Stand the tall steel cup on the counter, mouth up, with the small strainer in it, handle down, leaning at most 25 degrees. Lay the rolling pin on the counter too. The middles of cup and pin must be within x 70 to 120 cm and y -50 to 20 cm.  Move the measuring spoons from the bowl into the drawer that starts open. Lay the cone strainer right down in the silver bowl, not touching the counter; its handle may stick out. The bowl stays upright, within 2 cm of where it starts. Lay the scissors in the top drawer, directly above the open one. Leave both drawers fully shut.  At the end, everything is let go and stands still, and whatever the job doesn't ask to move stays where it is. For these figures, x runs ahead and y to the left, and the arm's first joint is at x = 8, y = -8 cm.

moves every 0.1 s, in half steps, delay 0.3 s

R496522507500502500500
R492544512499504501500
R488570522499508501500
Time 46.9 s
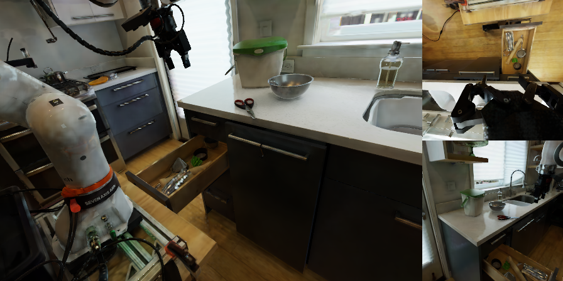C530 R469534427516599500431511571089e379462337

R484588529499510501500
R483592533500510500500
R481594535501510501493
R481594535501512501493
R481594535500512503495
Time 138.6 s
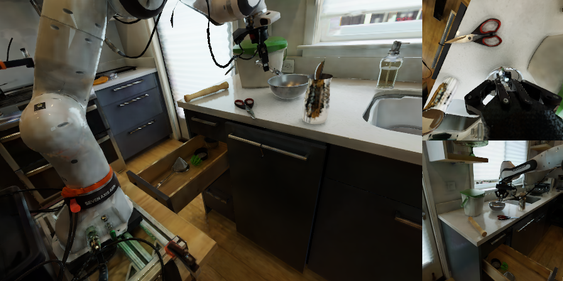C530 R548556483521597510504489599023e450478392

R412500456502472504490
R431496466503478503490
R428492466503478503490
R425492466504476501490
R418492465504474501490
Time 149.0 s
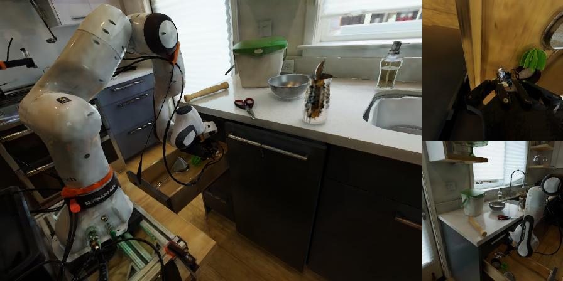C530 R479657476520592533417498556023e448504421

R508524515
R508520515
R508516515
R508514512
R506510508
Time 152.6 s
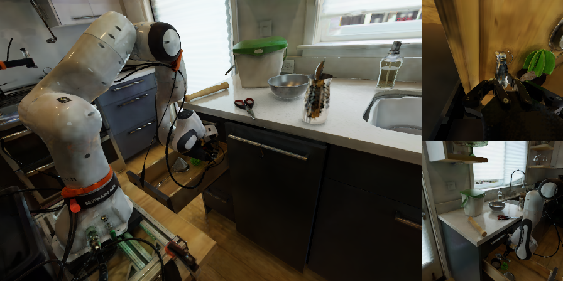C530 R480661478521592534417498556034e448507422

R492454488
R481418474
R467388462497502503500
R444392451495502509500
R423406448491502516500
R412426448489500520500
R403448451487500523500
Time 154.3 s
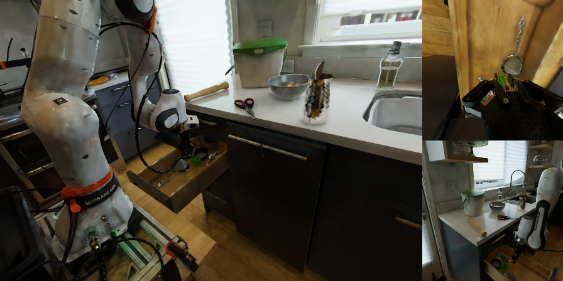C530 R446642460494599516418486555034e438480408

R437504491490504510500
R439508495492502506500
R445512498490502505500
R446516496492502503500
R455518499490502502500
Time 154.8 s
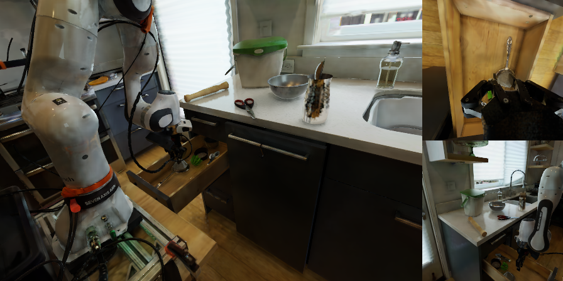C530 R434643455487599507419485557040e436478408

R465520500493504502500
R480518504
R486518506497504500500
R489520506
R489520506497502500500
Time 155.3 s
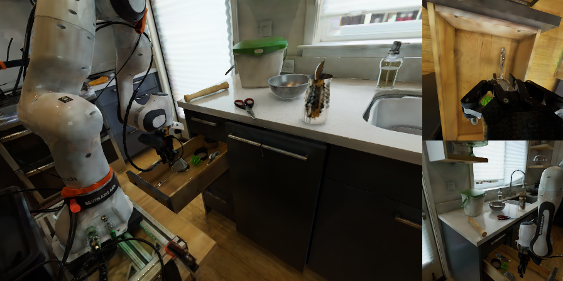C530 R425645452485599501419487557040e431479411

R485522508497502500500
R483522509
R485522510497504500500
R488520513
R495516514
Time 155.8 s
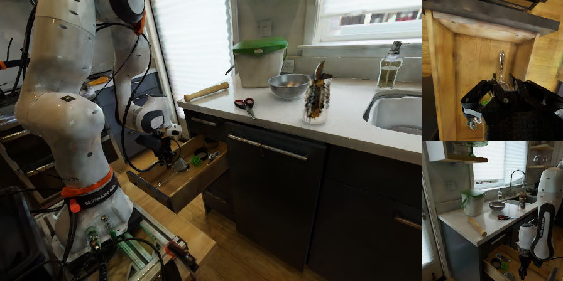C530 R422647451485599498419488558040e430479412

R499514518
R502514518
R504512520
R502512518
R501512517
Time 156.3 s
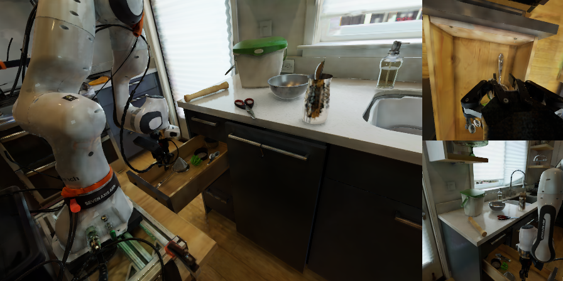C530 R421648450485599497419489558040e428480414

R500510511
R500508508
R502504504
hold
hold
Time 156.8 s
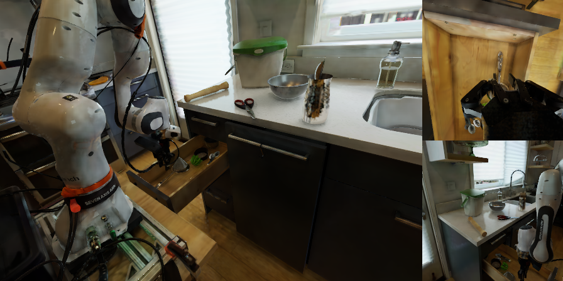C530 R421649452484599498420489559040e429481415

R501496499
R500496500
R500496500
R500496500
R501496499
R501496499
R501496499
R501496499
R501496499
R501496499
R501496499
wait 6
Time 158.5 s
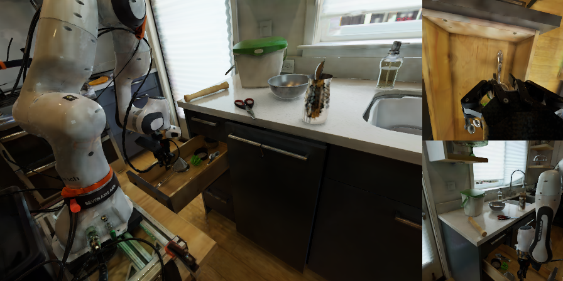C530 R421649453485599498420489559040e429482415

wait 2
R493518499503500497494
R487534496505502494494
R481552494507504493495
R478570491507504493500
R484562493504504496500
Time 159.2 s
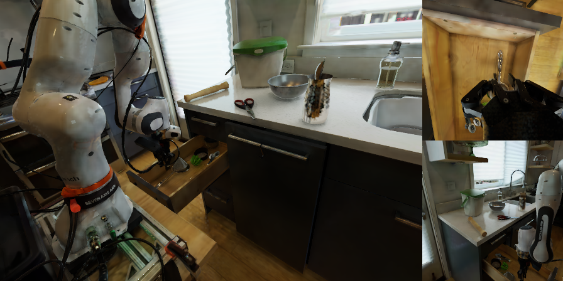C530 R421649452486599500420489559034e429483416

R489562498
R493558502
R497550509
R498550511
R496548513
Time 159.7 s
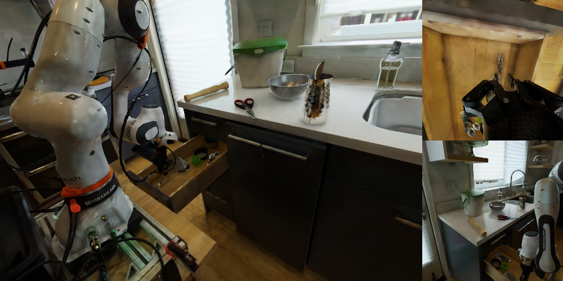C530 R418657450489599503420490560034e428489422

R496546513
R495542512
R496538510
R497536509
R499534507
